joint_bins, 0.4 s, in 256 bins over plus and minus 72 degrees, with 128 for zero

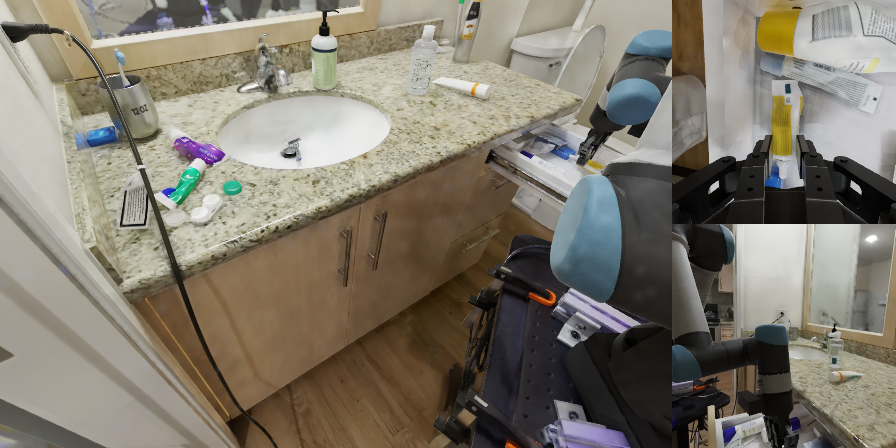R joints -213 -50 108 -161 -95 109, 593 -254 -84, 15 -19 -97, -59 77 -25, 21. Camera -130 425 377, 70 -3 -71, -1 -100 3

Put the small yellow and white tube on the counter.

130 118 130 136 128 130 0
